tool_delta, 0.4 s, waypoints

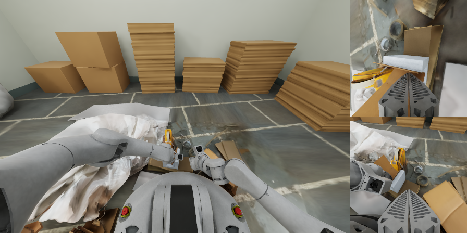R 111 705 402, -18 79 59, 96 0 29, 0. L -34 838 486, 5 89 45, -8 46 -89, 0. Base. Camera 976, 0 63 78, 100 0 0

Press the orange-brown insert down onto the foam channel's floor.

R500500500 L502503506500500500500 B500500500
